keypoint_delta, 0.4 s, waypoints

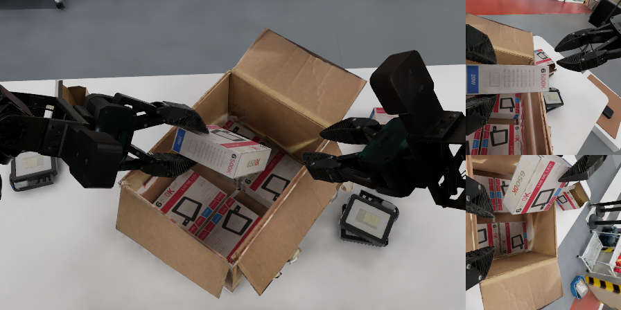R 119 550 316, -52 69 50, 68 -2 74, 39. L -49 548 318, 77 60 22, -31 65 -70, 37. Camera 838, 0 88 48, 100 0 0

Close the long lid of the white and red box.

R568544500530500544540501514 L559485515481511514482534483
